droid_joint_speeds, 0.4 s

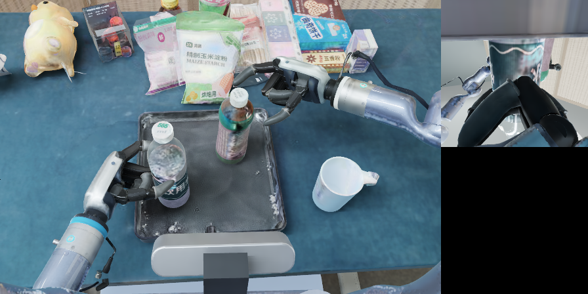R joints 39 -89 32 -55 32 -45 -65, 405 -76 158, -49 87 5, 87 49 3, 90, tips -35 74 127, -54 153 131, -39 71 72, -53 67 67, -67 70 56. L joints -11 -106 -1 -91 84 73 -35, 290 79 121, 26 -96 14, 97 26 -1, 54, tips 16 88 123, 36 135 146, 40 64 97, 48 68 75, 62 72 65. Camera -28 18 715, 52 -5 -85, -3 -100 4

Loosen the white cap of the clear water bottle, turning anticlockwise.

[0.13, 0.80, 0.35, -1.16, -0.26, 0.71, -0.50, 0.26, 0.003, 0.008, -0.004, 0.001, -0.010, 0.002, 0.000, 0.000, 0.000, 0.000, 0.000, 0.000, 0.000, 0.000, 0.000, 0.00, 0.00, 0.00, 0.00, 0.00, 0.00, 0.00, 0.90, 0.000, 0.000, 0.000, 0.000, 0.000, 0.000, 0.000, 0.000, 0.000, 0.000, 0.000, 0.000, 0.000, 0.000, 0.000]
